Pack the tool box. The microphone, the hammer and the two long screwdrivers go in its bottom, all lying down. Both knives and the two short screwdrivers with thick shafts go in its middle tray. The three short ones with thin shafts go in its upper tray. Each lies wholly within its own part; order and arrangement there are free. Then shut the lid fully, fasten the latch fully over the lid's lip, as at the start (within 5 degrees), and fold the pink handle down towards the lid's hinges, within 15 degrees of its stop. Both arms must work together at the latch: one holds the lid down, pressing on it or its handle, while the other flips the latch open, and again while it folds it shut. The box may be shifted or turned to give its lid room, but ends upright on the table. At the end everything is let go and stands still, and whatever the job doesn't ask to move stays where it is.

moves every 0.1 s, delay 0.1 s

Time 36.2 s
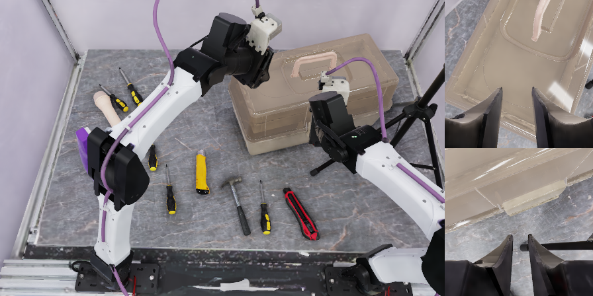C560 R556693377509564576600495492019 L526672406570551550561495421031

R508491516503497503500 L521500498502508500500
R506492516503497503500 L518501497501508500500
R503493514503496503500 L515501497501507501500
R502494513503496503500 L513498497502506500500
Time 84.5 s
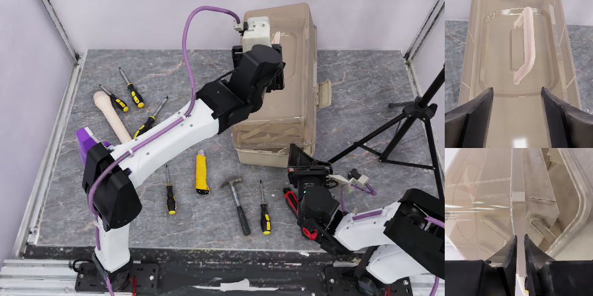C560 R541694365514501599528596495010 L523661403525531592596477482051

L511491511503504497500
L510490510503504497500
L509490508503504497500
L509491508503504498500
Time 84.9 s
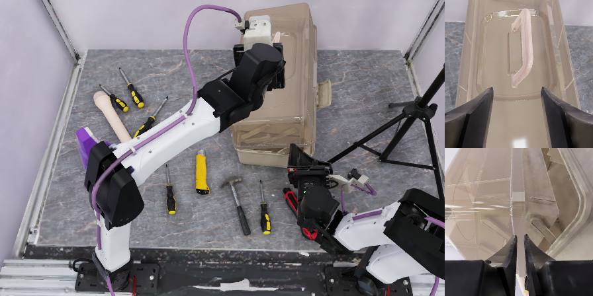C560 R541694365514501599528596495010 L524661404526531592595476481051

L509491508503503498500
L507492507502503498500
L505496505
L502499502
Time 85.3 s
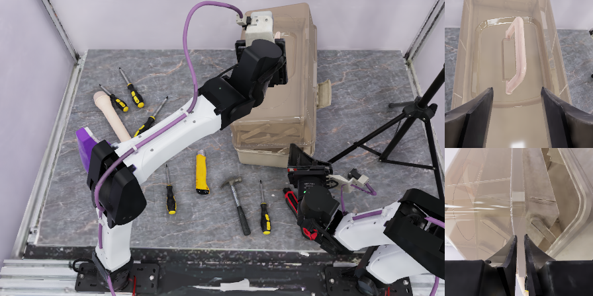C560 R541694365514501599528596495010 L526659406529528591594475478051

hold
hold
hold
L505508511
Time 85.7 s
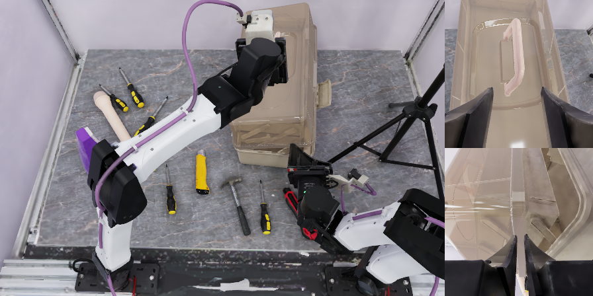C560 R541694365514501599528596495010 L526659406530528591594474477051

L509516523
L510522529
L508527530
L495523519
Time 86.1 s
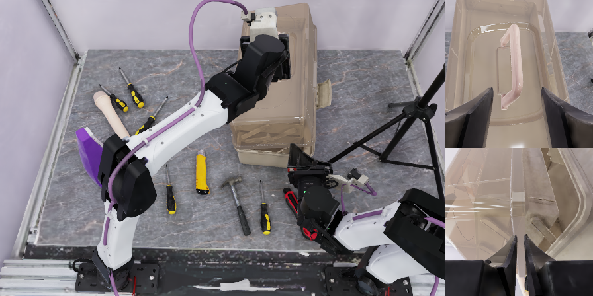C560 R541694365514501599528596495010 L529663413529529591594475478051

L485514511
L473507505
L463509502
L459501499
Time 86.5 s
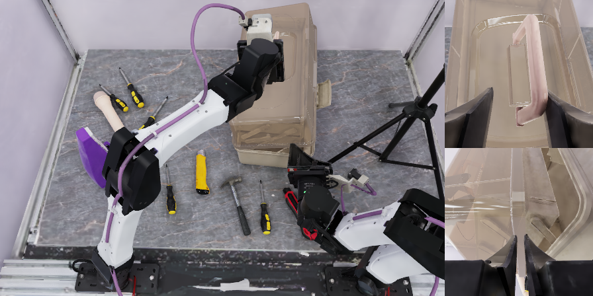C560 R541694365514501599528596495010 L526673418529531590594476478052

L456495499504499498500
L450500501502497501500
R501502500 L445505503501494503500
R502503500 L445509505500493505500
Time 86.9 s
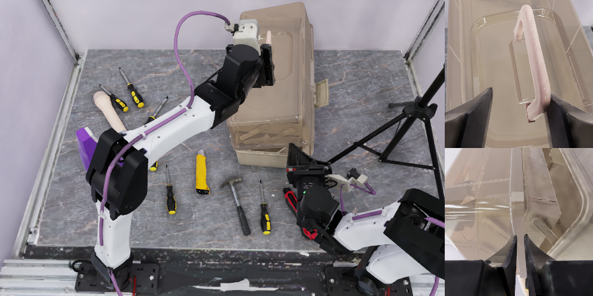C560 R540693365513500599528596496010 L523674417538527589591470471053

R503503500 L444512506499491506500
R504504500 L437504504498490507500
R505504500 L428497501498488508500
R505504500 L430497501497487509500
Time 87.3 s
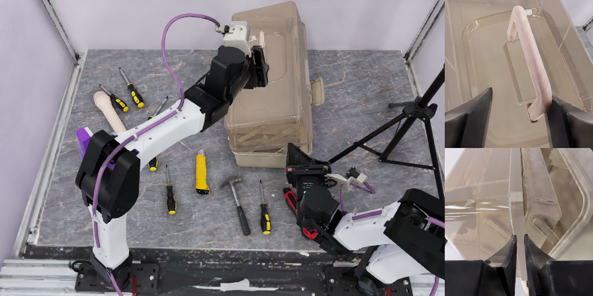C560 R540693365512500599528596497010 L519674417543524587588467466053

R506505500499503499490 L436499503498486509500
R506506500498503498490 L445500506498485509500
R505505500498503498490 L457503505499487507500
R502504500 L479506494498494505500
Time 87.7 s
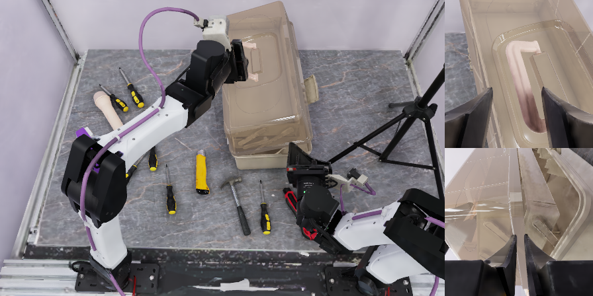C560 R541693365515500599527596496010 L505672421533526591592471474052

R498503499 L491505489498498504500
R496502499500497498490 L495503489498499502500
R495501499500497498490 L499499493
R495501499500497498490 L501498496
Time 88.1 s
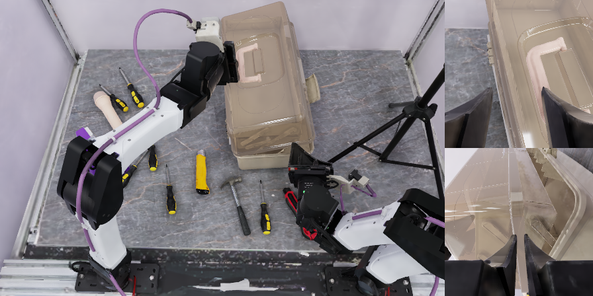C560 R542694365518501598526596495010 L500673420528528592594475479052

R495501499500497498490 L502500498
R495501499500497498490 L501503500
R495501499500497498490 L501502500
R495501499500497499490
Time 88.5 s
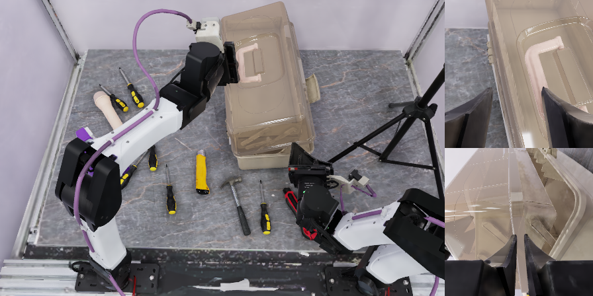C560 R542694365518501598527596495010 L500673419528528592594475479052

R495501499500497499490
R496501499500497499490
R496501500 L493503506500507503500
R497501500 L485506511499514506500
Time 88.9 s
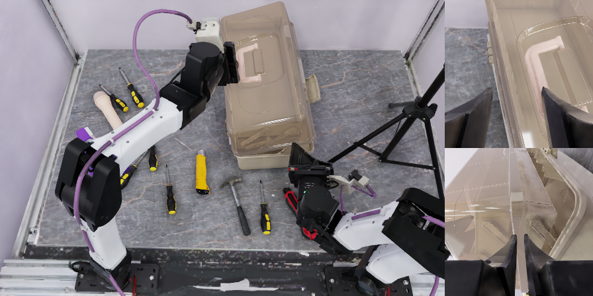C560 R542694365517500598527596495010 L500673419528528592594475479052

R497501500 L478509516499521509500
R497501500 L471511519499524510500
R497501500 L474511519499527511500
R497501500 L483512517499530511500
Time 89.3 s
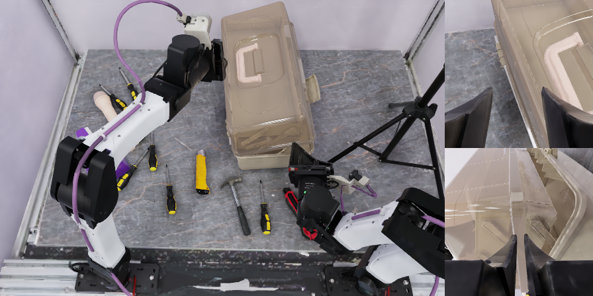C560 R542693365517500599527596495010 L492675423538532587592480467052

R497501500 L495519518499532512500
R498501500 L501527519500533511500
R498501500 L508540518499532512500
R498501500 L511547517499532511500
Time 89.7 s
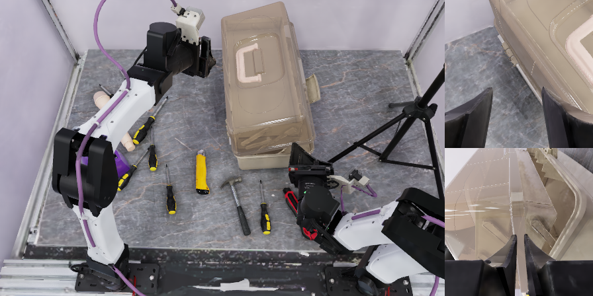C560 R542694365517500599527596495010 L488680428555538575583489445052

R497501500 L510534513500524508500
R498501500 L512530513500523507500
R498501500 L512527514501522507500
L519517516502518505500
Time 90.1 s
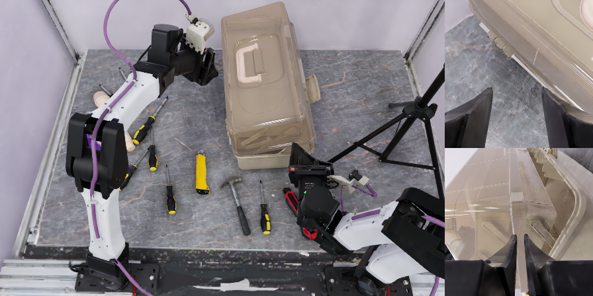C560 R542694365517500599527596495010 L491693431566545560570494428052

L521517511501514503500
R498500499 L522514507499509501500
R497500499 L523506509500506500500
R497500498 L526501512501505499500
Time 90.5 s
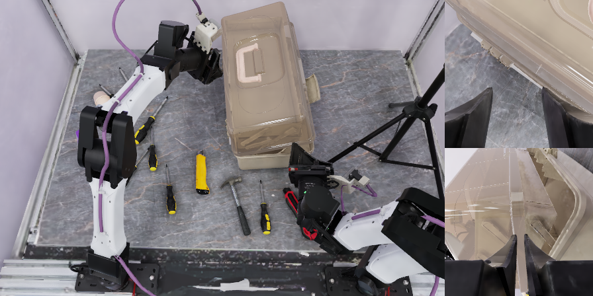C560 R542694365517500599527596495010 L495697434569547554563497422052

R496500497 L525502512500504499500
R496499497 L525503512500503499500
R495499496 L527503510500504499500
R495499496 L529503507500504499500
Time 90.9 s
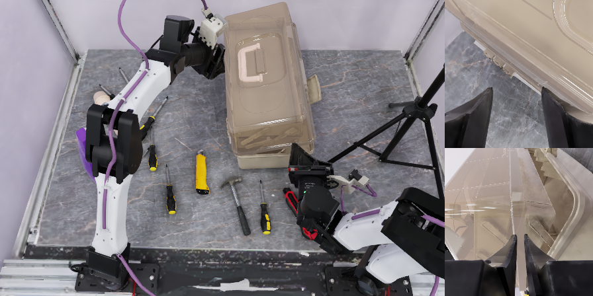C560 R542694365517500599528596495010 L498696438569548554563498422052

R495499496 L527503504500504498500
R494498496 L527503502500504498500
R494498495 L527503501500505497500
R493498495 L529503502500505497500
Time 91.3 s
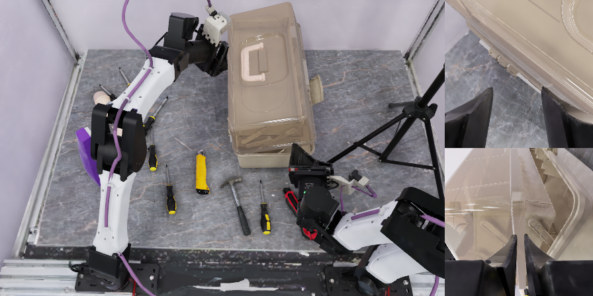C560 R543694365518500598528596495010 L499696440568548555563499422051

R493498495 L531503503500505497500
R494498496 L530504502499505497500
R494498497 L527504500499505497500
R495498498 L524504497499505497500
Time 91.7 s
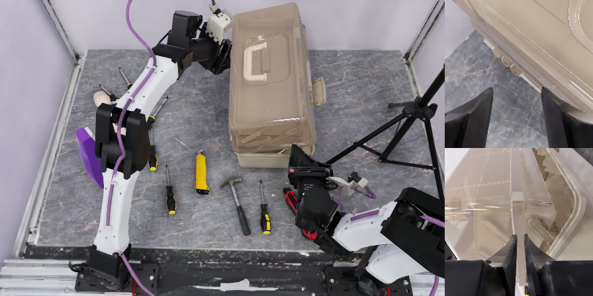C560 R542694364518500598527596495010 L502696442568548555563500422051

R495498498 L523504496499505497500
R496498499 L522505496499505497500
R496498499 L522504496499505497500
R497498500 L521504496499505497500
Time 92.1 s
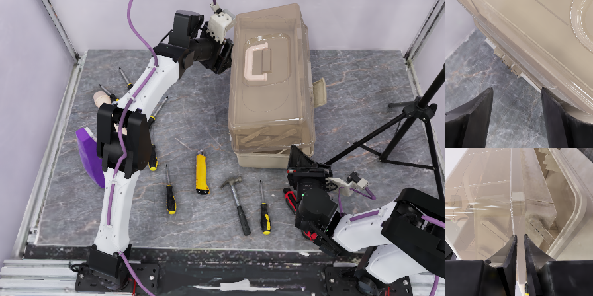C560 R542694364518500598527596495010 L502696442568548555563500422051

R498498500 L519504495499504497500
R498499501 L515503494499504498500
R498499501 L513503494499504498500
R499498501 L511503494499504499500
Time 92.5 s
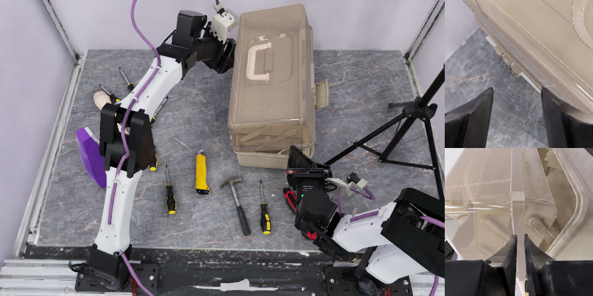C560 R541694364517500598527596495010 L505696442569547555563499422051

R499498501 L509502494499504499500
R499498501 L508502494499503499500
R499498501 L506501495
R499498501 L504501496
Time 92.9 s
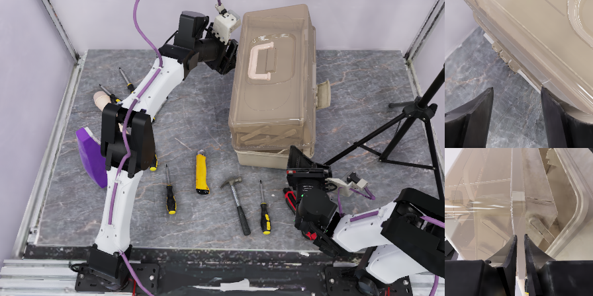C560 R541694364517500599528596495010 L506697442570547554562499421051

R499498501 L503501497
R499498501 L502501497
R499498501 L501501498
L500501498
R499498501 L500501498
L500501498
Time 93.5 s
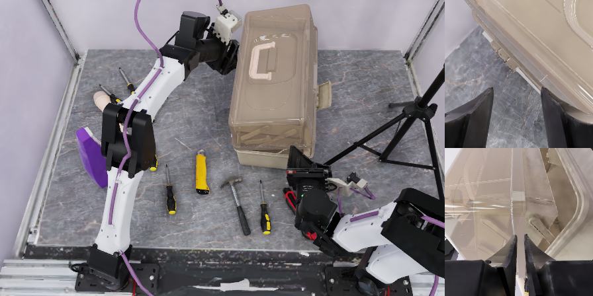C560 R541694364517501599528596495010 L507697442571546553561498421051

L500501498
L501501498
L500501498
hold
hold
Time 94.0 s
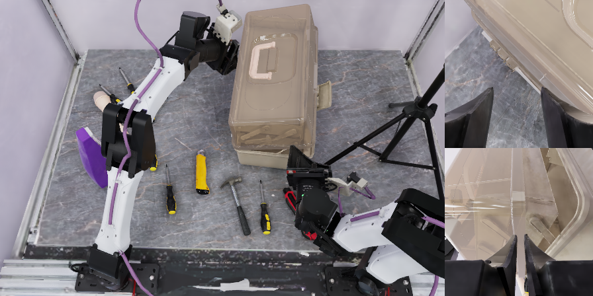C560 R541694364517501599528596495010 L507697441571546553561498421051

L500502499
hold
hold
L486497493499499501500
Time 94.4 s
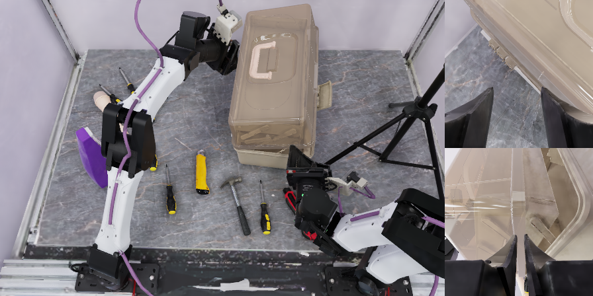C560 R541694364517500599528596495010 L508697441572546553560498420051

L473492487499498502500
L466487484499497502500
L456472487500488504500
L448461493502480507500
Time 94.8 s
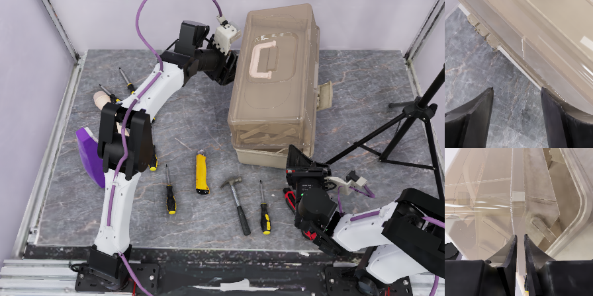C560 R540694364516500599528596495010 L507703434573551546557491419051

R503501499 L440463496501472510500
R504502499 L433470500500466513500
R505502499 L429485501497462514500
R505502499 L427499501494460515500
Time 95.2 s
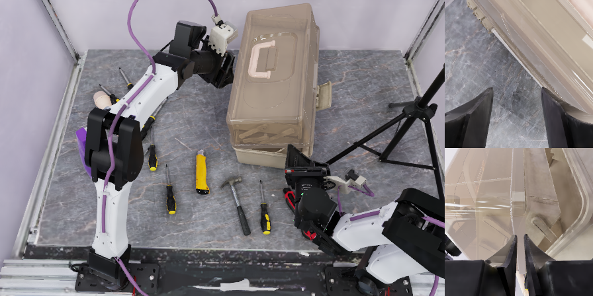C560 R540693364514500599529596496010 L502697427566555551565492425051

R505502499 L431512496493459515500
R505502499 L435518492493459514500
R505502499 L443509497497465512500
R504502499 L447499493501467510500
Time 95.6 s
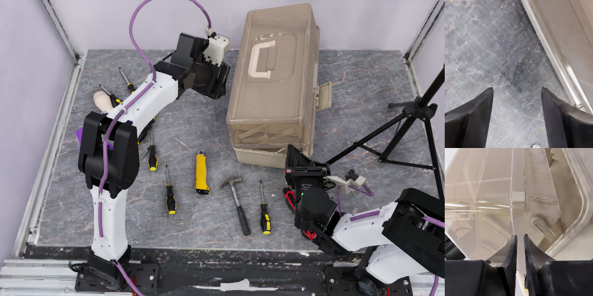C560 R540693364514500599529596496010 L494706420547568556581491442051

R504502499 L448491490504468509500
R504502499 L448489484505468508500
R504502499 L451483483508469507500
R504502499 L453479484510470505500
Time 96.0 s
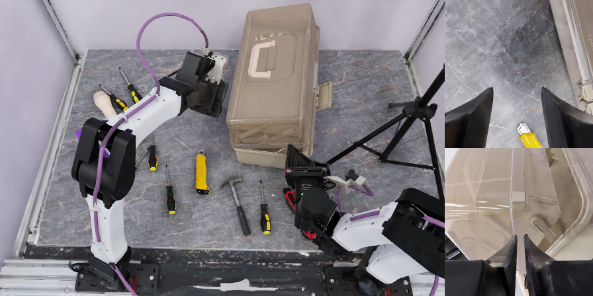C560 R540693364514500599529596496010 L489713409534576556589493456051

R504502499 L453481483510470505500
R504501499 L453481482510472505500
R503501500 L455482483511473505500
R503500500 L455484482510474505500
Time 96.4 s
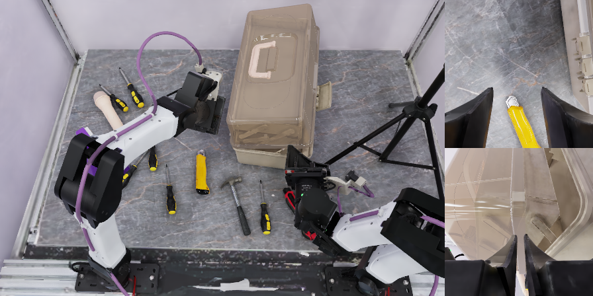C560 R540694364514500599528596496010 L486714395526576559594494467051

R503500500 L457487481509474504500
R502500500 L459488481509475504500
R502500500 L461491481508476504500
R502500500 L465495481507476504500
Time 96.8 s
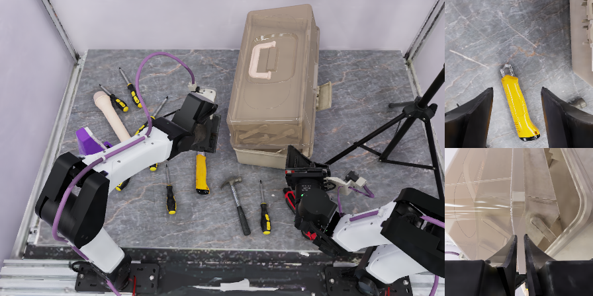C560 R540694364514500599528596496010 L483716382520577561597494476051

R502500500 L469497482506476504500
R502500500 L470500483505477505500
L469498493505478506500
R502500500 L470498499505478507500
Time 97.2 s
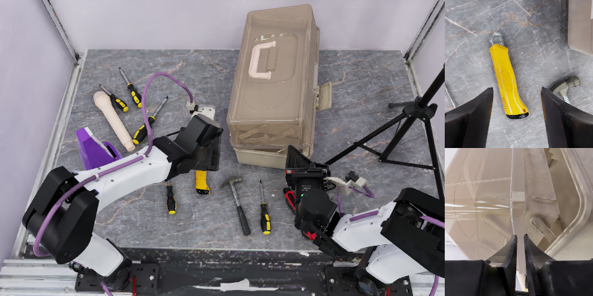C560 R540694364514500599528596496010 L484718370518578560598491482051

L471497504506478507500
L472499504506479508500
L472500504506481508500
L470500508506481509500
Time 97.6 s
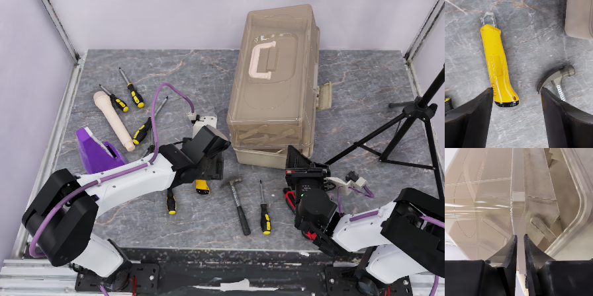C560 R540694364515500599528596496010 L486720364515579559599490488051

L469499511506482509500
L469499512507482510500
L469500513506483510500
L469501512506484511500
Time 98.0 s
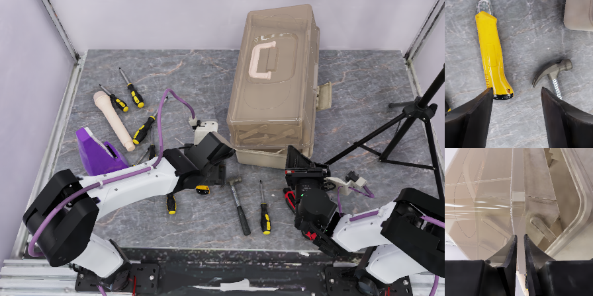C560 R540694364515500599528596496010 L487721361513579559599489492051

L468501513506484511500
L468499516507485510500
L467497518507486510500
L466496520508486510500
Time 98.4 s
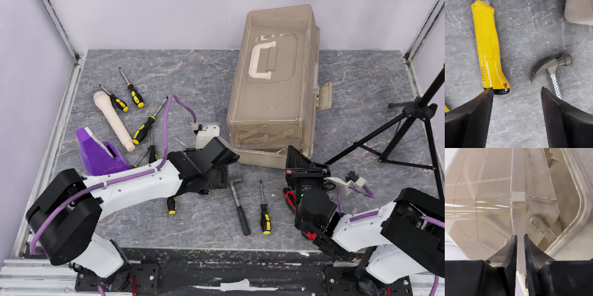C560 R540694364515500599528596496010 L488723359512580558599490495051

L466496521508487510500
L466496521508487511500
L466496521508487511500
L470495519507488510500
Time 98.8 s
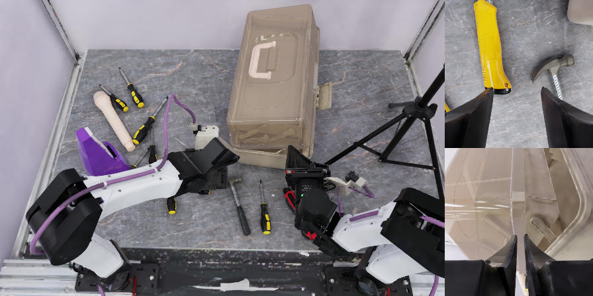C560 R540694364515500599528596496010 L487723359510580559599491496051

L474495517507490509500
L481495513506492507500
L489494510506495505500
L494495507504497503500
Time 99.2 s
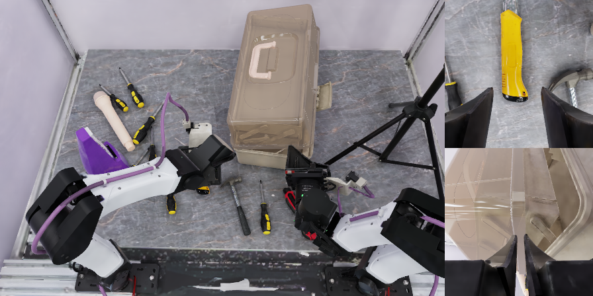C560 R540694364515500599528596496010 L481723362501579562600497503051

L497495506503498502500
L499496504
L501497503
L503497502
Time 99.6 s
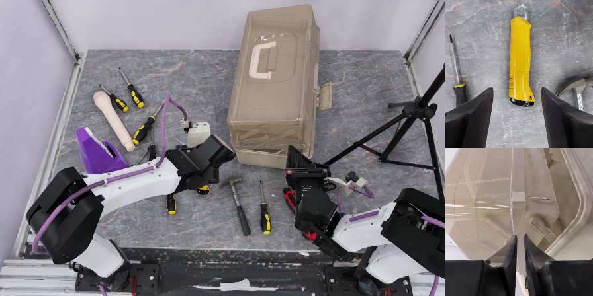C560 R540694364515500599528596496010 L479722363496577564600500506051

L504497502
L504497502
L503497502
L502498501
